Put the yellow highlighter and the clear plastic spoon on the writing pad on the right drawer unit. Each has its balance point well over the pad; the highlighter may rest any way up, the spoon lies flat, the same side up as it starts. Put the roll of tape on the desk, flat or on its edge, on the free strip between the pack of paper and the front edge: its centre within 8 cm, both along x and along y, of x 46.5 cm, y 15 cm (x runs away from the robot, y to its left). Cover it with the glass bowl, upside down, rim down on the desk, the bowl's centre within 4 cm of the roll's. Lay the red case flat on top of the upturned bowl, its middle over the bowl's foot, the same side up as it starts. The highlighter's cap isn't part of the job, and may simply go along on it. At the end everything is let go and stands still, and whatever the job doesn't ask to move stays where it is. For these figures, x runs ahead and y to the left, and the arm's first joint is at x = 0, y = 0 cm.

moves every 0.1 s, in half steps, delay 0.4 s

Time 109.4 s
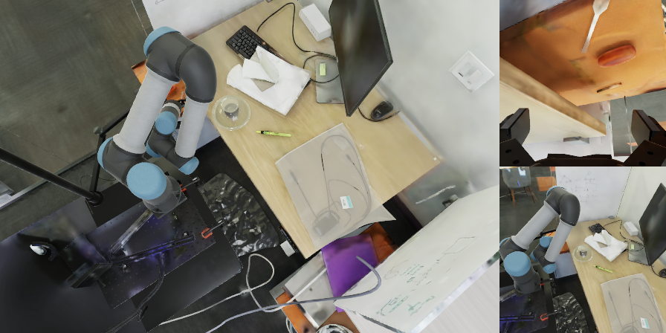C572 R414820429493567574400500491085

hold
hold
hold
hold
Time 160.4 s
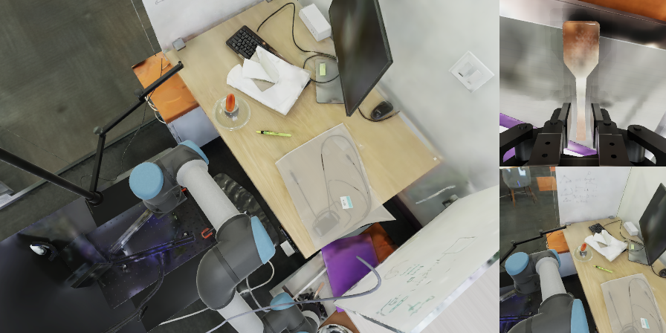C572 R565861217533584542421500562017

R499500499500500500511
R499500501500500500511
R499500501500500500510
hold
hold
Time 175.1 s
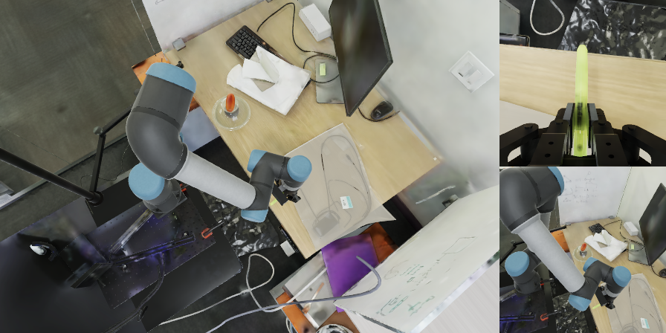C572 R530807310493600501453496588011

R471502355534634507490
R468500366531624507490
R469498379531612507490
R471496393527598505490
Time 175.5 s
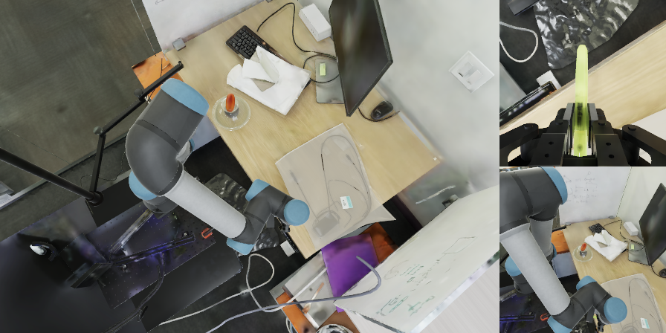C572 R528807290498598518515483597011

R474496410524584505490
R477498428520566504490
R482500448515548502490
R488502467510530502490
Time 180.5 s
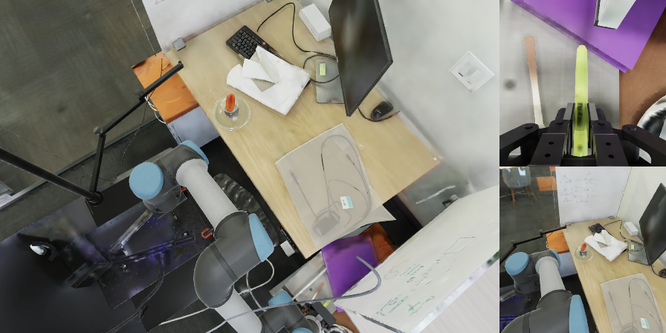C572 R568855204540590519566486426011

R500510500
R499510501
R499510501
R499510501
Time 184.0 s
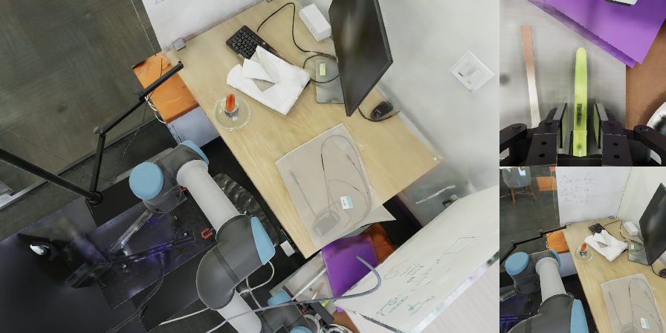C572 R567858204540590519566486427024

R448368497
R462408497
R477444499
R487470498
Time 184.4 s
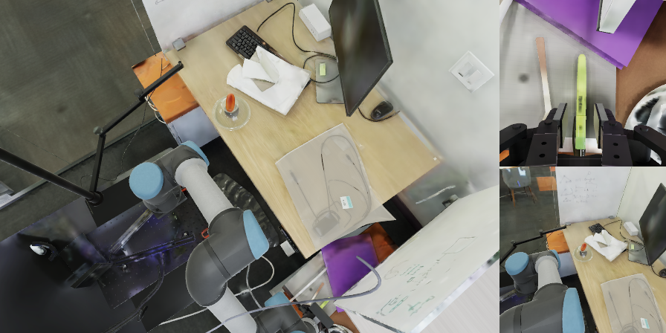C572 R562841203540590519566486427024

R493482498
R496490498
R499496499
hold
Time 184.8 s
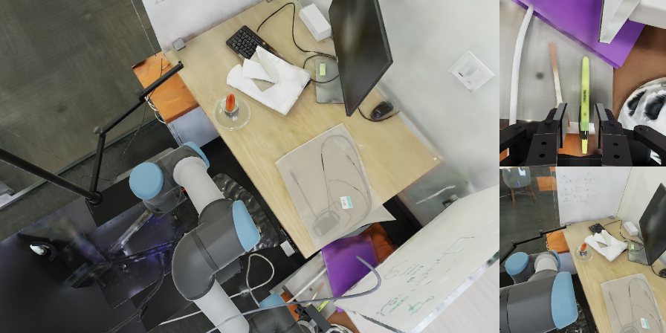C572 R557831203540590519566486427024

hold
R503504500
R503504500
R503504500
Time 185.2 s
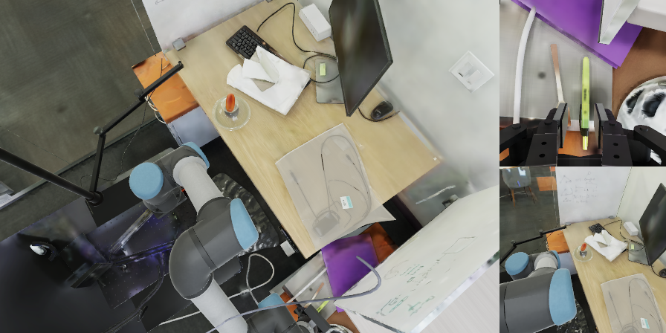C572 R557829203540590519566486427024

R501504501
R501504501
hold
hold
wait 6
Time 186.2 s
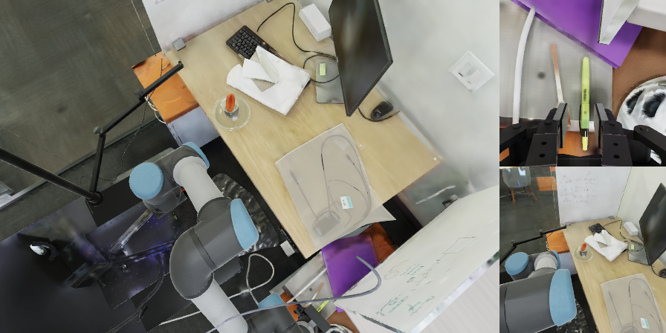C572 R557830203540590519566486427024

hold
hold
hold
hold
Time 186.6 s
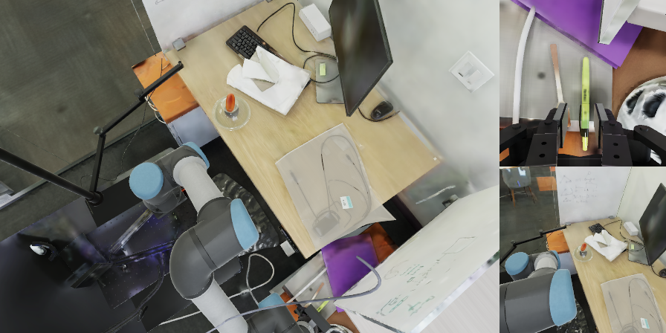C572 R557830203540590519566486427024

hold
hold
hold
hold
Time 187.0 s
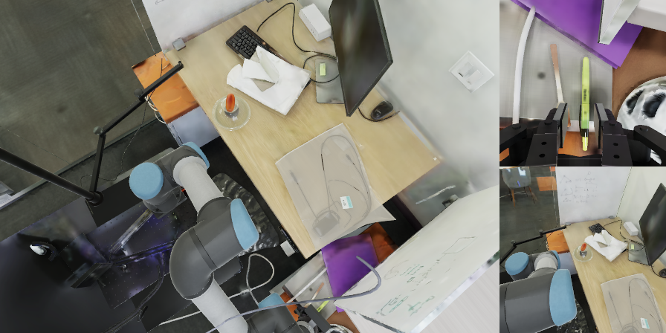C572 R557830203540590519566486427024

done
